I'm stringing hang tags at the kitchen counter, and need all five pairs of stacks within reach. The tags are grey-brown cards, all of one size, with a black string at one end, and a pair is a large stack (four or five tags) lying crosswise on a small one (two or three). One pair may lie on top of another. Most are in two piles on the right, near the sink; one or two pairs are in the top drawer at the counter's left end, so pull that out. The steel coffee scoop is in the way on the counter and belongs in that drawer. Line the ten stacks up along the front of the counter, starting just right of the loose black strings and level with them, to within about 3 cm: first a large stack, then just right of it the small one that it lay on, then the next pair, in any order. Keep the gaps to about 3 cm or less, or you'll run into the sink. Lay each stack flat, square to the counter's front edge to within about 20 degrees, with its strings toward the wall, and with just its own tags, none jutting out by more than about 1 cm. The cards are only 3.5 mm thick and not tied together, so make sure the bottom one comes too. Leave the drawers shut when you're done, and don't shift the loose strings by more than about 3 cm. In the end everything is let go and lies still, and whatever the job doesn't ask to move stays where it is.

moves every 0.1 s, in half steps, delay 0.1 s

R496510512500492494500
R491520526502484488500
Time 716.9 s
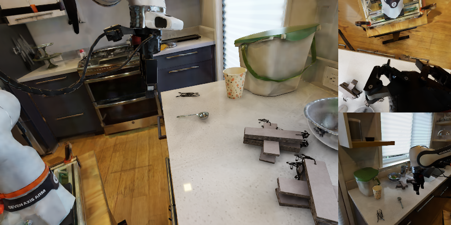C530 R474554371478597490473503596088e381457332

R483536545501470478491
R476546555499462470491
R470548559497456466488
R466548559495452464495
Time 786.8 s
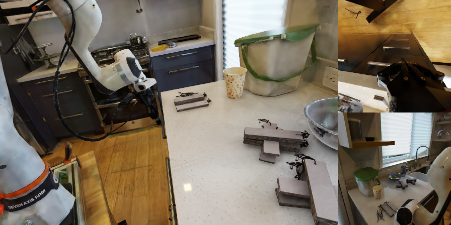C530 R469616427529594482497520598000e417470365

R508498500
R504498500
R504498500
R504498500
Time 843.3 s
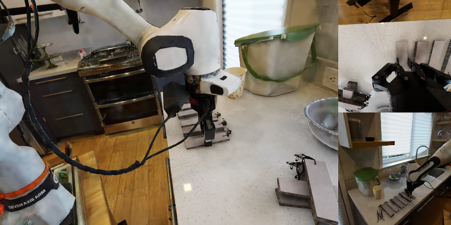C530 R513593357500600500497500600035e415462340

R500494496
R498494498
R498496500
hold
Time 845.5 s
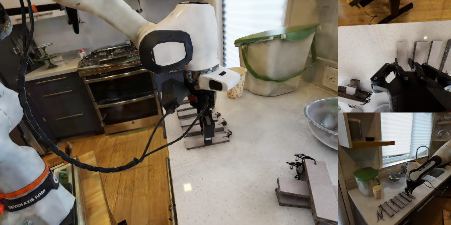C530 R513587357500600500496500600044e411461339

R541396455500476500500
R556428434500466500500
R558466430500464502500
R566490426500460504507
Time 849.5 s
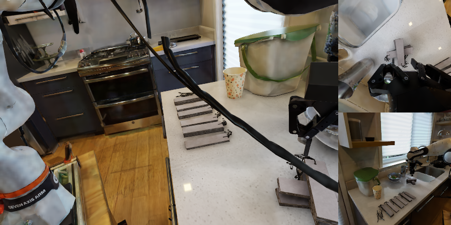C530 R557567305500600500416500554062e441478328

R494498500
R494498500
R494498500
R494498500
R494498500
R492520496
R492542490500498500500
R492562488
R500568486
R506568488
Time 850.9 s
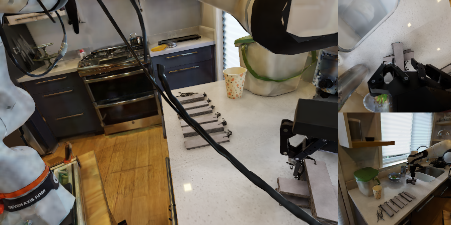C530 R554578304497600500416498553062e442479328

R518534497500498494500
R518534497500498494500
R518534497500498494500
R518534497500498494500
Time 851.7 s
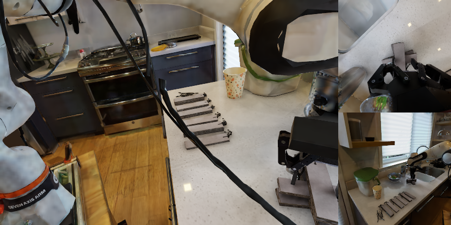C530 R553584304497600500415498553062e443481328

R518512497500498494500
R514512498
R508510498
R504506498
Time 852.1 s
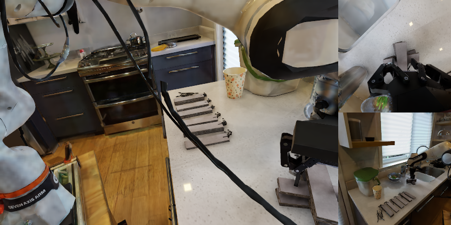C530 R555585303500600500415500553062e444481328

hold
hold
hold
R500498500500500500460
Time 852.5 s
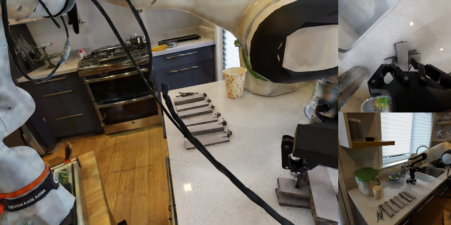C530 R556586303500600500415500553062e444481327

R500498500500500500460
R500498500500500500460
R498502500500500502460
R496504500500500502461
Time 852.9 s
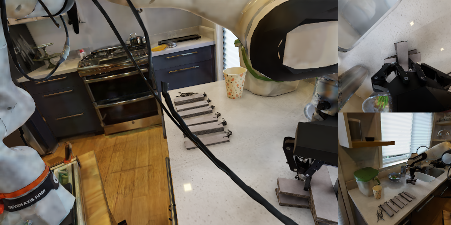C530 R556585303501600500415501553036e444481327

R496506500500500502465
R496506500500500502465
R496506500500500502465
R492480504500504502490
R486456510500506502490
R467448529500520502490
R446440550500534502490
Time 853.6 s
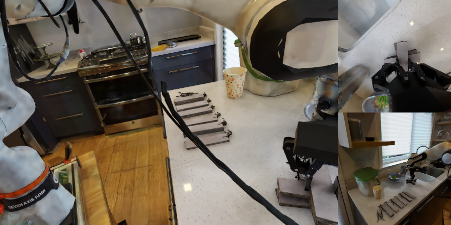C530 R556584303501600500415500553036e443480328

R444444552500534502490
R428454560498540502490
R418466561498544500490
R429474544496538500490
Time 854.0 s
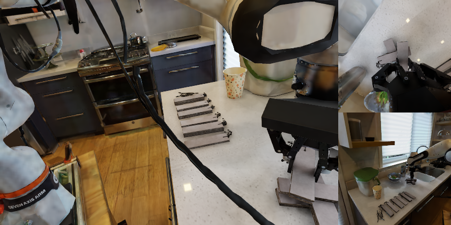C530 R549580313499600502426498568036e438475330

R429480544496540498490
R427482544494544496490
R441482532494538496490
R435482538494540496490
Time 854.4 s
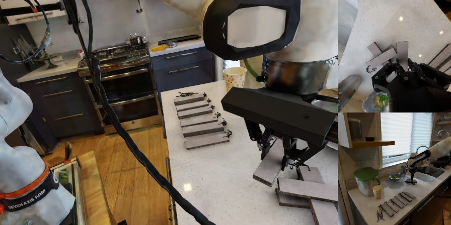C530 R540580321498600502440497580036e431470333

R431480544494544496490
R445480532494536494490
R439480538494540494490
R433480542494544494490
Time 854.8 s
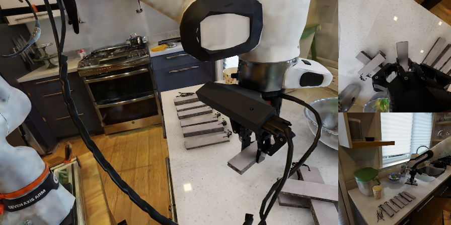C530 R533581328497600502455497589036e425467335

R445480532494538494490
R439480538494540494490
R433482542494544494490
R445482532494536494490
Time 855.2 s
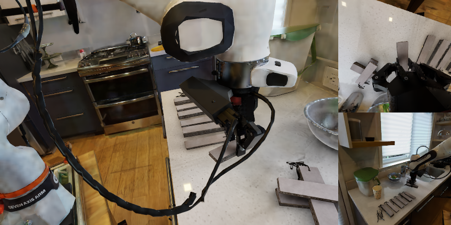C530 R525581335497600502473497596035e419464336

R443492536494536494490
R447500534496536494490
R453506531496534494490
R465514521496524494490
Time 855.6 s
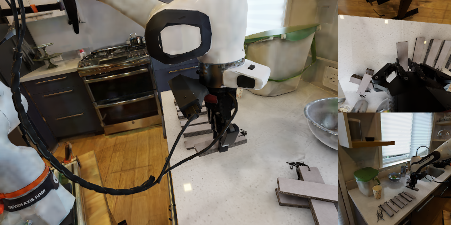C530 R517584341497600502489498599035e414462336

R478516511496516494490
R488516502496510494490
R496514498496508494490
R500510498496506494490
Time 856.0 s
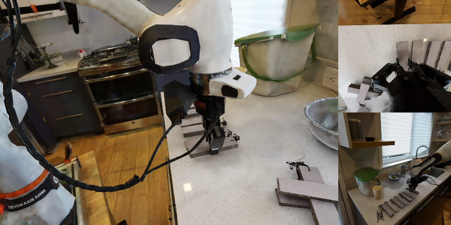C530 R514588342498600502495498600035e413461337

R502510500496506494490
R504504500496506496490
R506504500496504496490
R508506500496504496490
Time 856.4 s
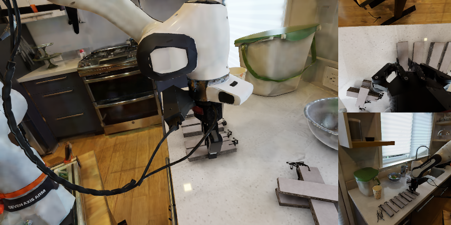C530 R513591342498600501496499600035e414462337

R510508500496504496490
R508504500496504496490
R508500502498504496490
R508494502498504494490
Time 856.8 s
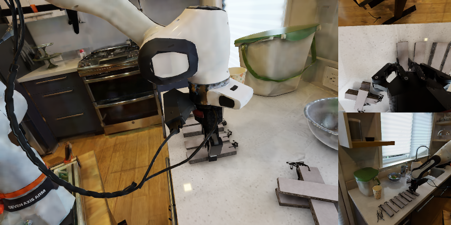C530 R513593342498600501496499600035e415462337

R508492500498504494490
R508492500498504494490
R508492500498504496490
R504492500
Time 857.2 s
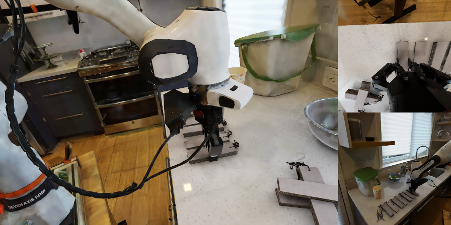C530 R514593342499600501496499600035e415462337

R502492500
R502492498
R500492496
R500492496
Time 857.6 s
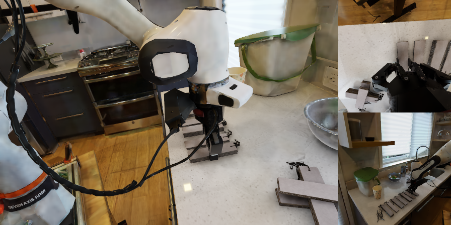C530 R514593343500600500497500600035e415462337

R500494496
R498496498
hold
hold
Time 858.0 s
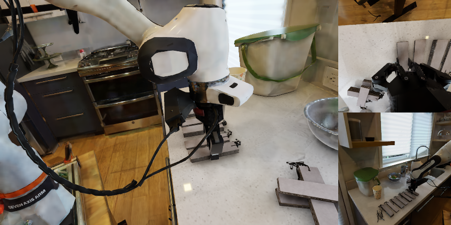C530 R515592342500600500498500600035e414462337

R496500500
R496500500
R496500500
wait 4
R498500500500500500514
R498498500500500500509
R498498500500500500509
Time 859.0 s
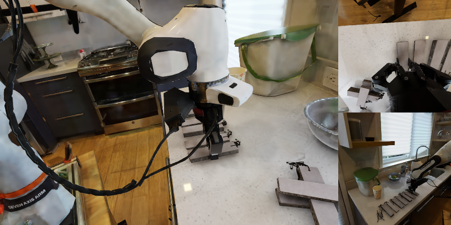C530 R514592342500600500497500600041e414462337

hold
hold
hold
R500474500
R502448500
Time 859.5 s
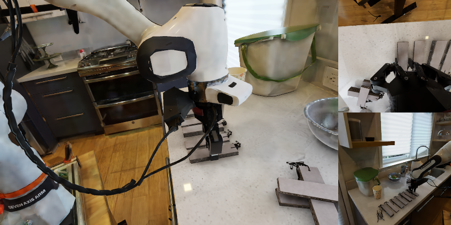C530 R514591342500600500497500600044e413461337

R525422479500508500500
R551404458500516500500
R572422440500522500507
R584450429500526500507
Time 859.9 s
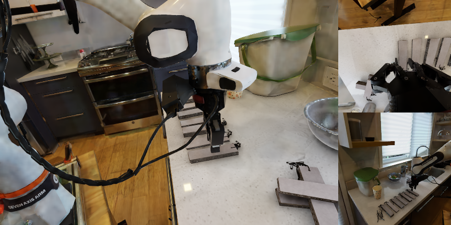C530 R517579339500600500502500600046e411461336

R588478427498526500505
R570502450500520502500
R575510456500520504500
R579512456500522504500
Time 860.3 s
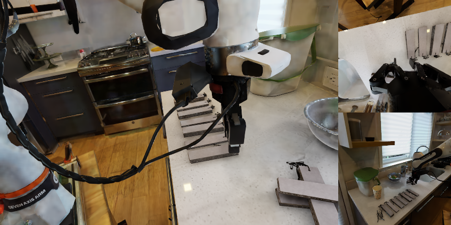C530 R524574329501600499512501599051e413461335

R590506447502524502500
R577506460504520502500
R579506456504520502507
R583506453504522502507
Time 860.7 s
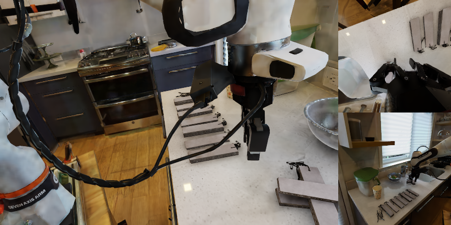C530 R533573321500600498522502597052e421465334

R592504447504526502505
R577506462504520502500
R579508460504520502500
R579510462504520500500
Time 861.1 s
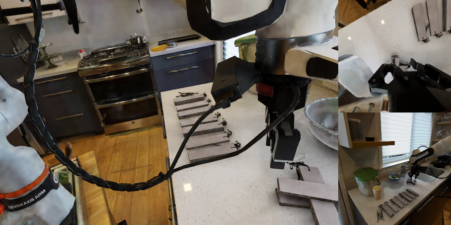C530 R541572313500600498532502595058e428469334

R579508462504520500500
R575510462504518500500
R563512472504514502500
R555514478504512502505
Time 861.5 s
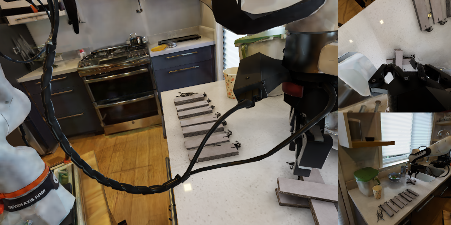C530 R548570307500600498540502592058e434472333

R552516484504510502505
R548516487504510500505
R544516489504508500500
R540516489504508500500
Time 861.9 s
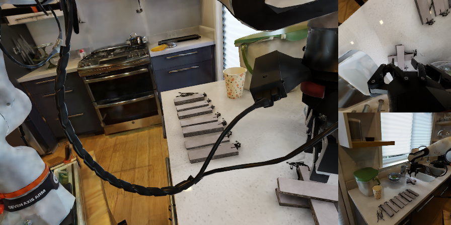C530 R552570304500600498543502590063e438475332

R538514489506508500500
R538514489506508500500
R536516493506506500500
R532518497504504500500
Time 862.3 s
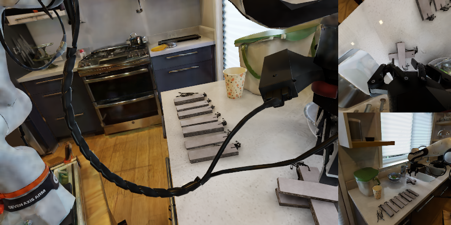C530 R554570302500600498546502589063e439477331

R528518501
R524518503
R522518503
R520518503
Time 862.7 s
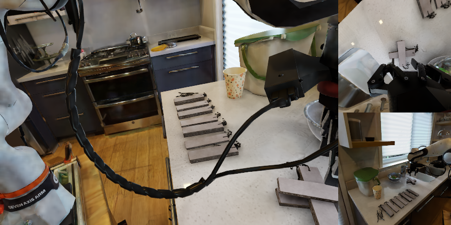C530 R555570302500600498546502589063e441478331

R518516503
R514514502
R508506500
hold
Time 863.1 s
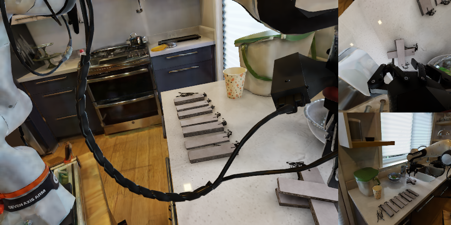C530 R558572302500600499547501588063e443480331

R500496502
R498494502
R496496504
R496498504
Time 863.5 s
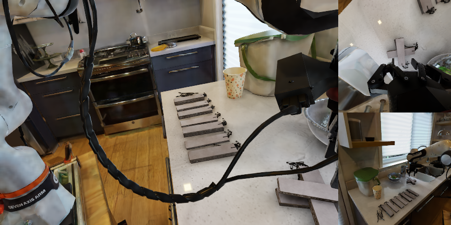C530 R558572302500600499547501588063e444481331

R494500502
R494500502
R494498500
R494498500
R494498500
R488522504
R484540506
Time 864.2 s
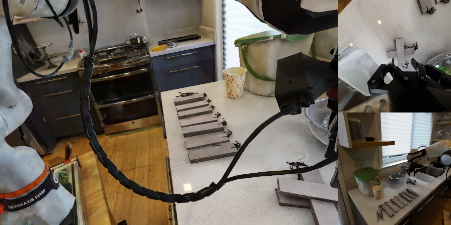C530 R558572302500600500547501588063e444481331

R484550506
R492552504
R498548502
R502542500
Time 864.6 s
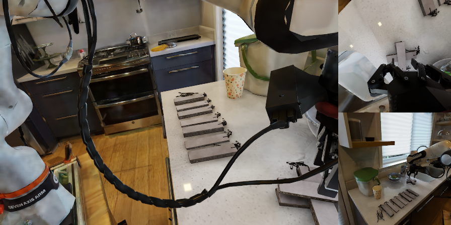C530 R555579303497600500547501588063e444481331

R506536498
R508532498
R512528498
R514528498
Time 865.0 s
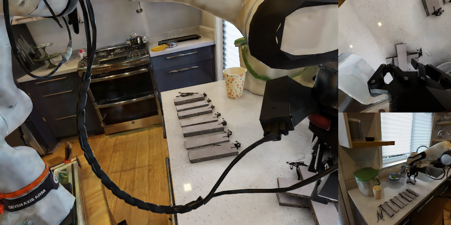C530 R554583304497600500547501588063e444481331

R514530496
R516530496
R516526496
R516520496
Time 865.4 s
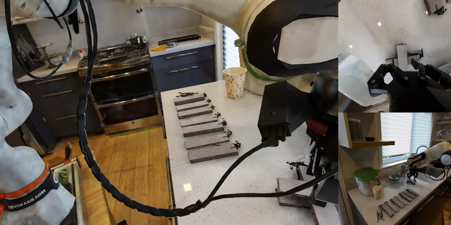C530 R554585304497600500548501588063e444481331

R516514496
R516512496
R512510496
R508508498
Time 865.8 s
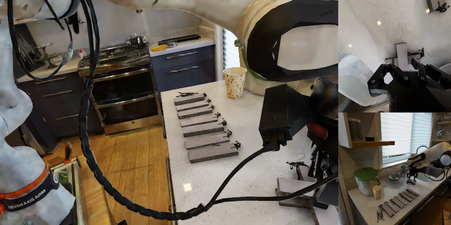C530 R555586303499600500547500588063e445482331

R504504498
hold
hold
hold
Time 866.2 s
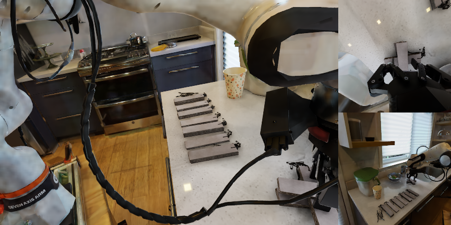C530 R556587303500600500547500588063e445482331

hold
R500498500500500500460
R500496500500500500460
R500496498500500500460
R498500500500500502460
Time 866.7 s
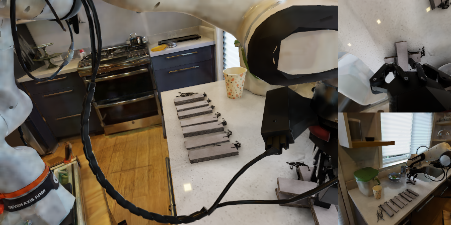C530 R556586303500600500547500588040e445482331

R496504502500500502460
R496504502500500502465
R496504502500500502465
R496504502500500502465
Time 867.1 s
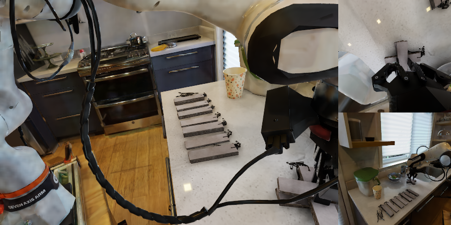C530 R556586303501600500547500588035e444481331

R490478506500498502490
R484452508
R459448525500488502490
R435444536500480502490
R411448545500474502490
R421460532498480502490
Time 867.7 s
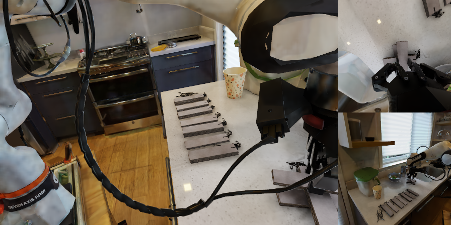C530 R552582308500600501540500591035e441478332

R415472533498478500490
R413480535498474498490
R405488541498468496490
R425488532498474496490
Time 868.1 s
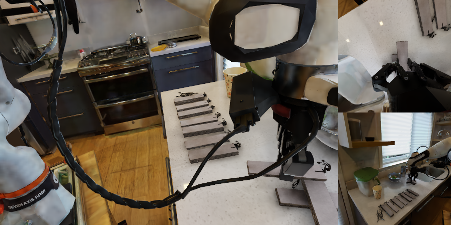C530 R541580314497600501530500596035e433471334

R423486536498474494490
R421486538498472494490
R413486543496468494490
R429486534496474494490
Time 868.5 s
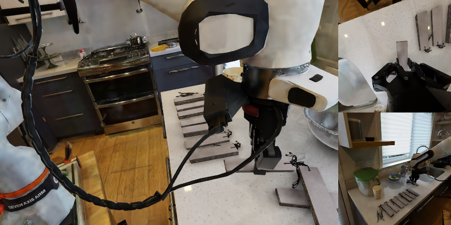C530 R532581319497600501519499598035e426467334

R429492536498474492490
R431500534498474492490
R431506532498474492490
R445502524496480494490
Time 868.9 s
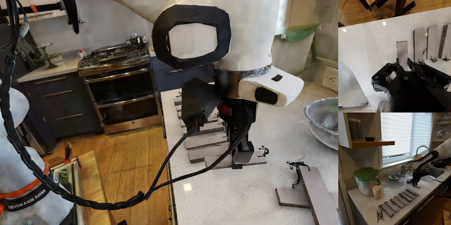C530 R521583326497600501505499600035e417463334

R460508515496484494490
R478512507496490492490
R488518500496492492490
R492518498496494494490
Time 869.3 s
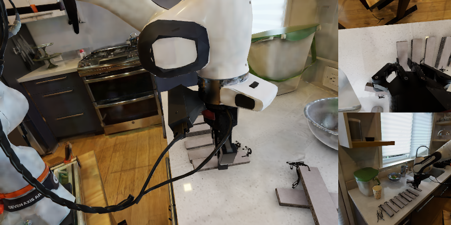C530 R517586328497600501500499600035e414462335

R496514498498494494490
R500512500498494494490
R506506500498496494490
R508506500498496494490
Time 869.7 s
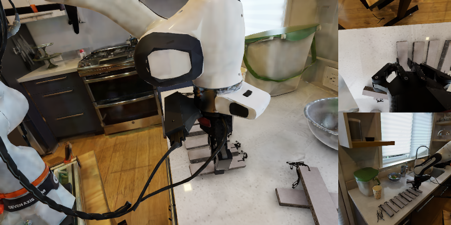C530 R514590328497600501498499600035e415462335

R510508500498498494490
R510512500498498494490
R510510500498498494490
R510504500
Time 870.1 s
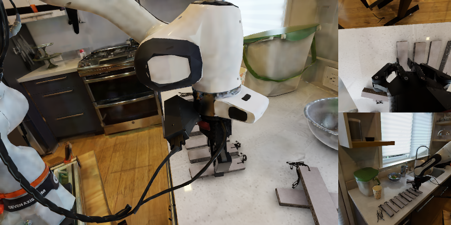C530 R514592328498600501498499600035e415462335

R510498502
R510494502
R510492502
R510492500
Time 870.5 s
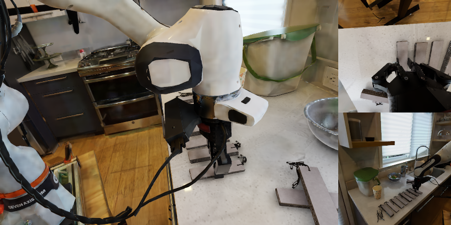C530 R514592328498600500498500600035e416462335

R508494500
R504494498
R500496496
R498496494
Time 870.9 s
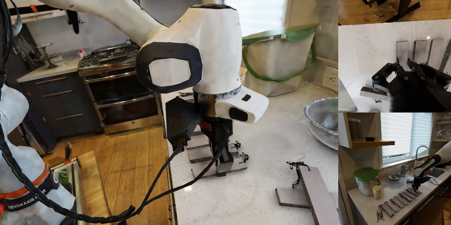C530 R516592329500600500497500600035e416462335

R496496494
R496496498
R496496500
hold
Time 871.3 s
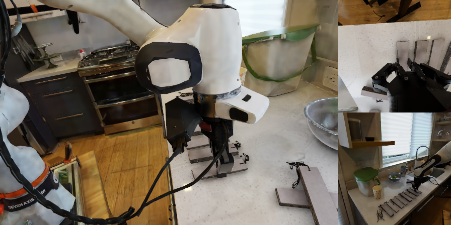C530 R516592328500600500497500600035e416462335

hold
hold
hold
hold
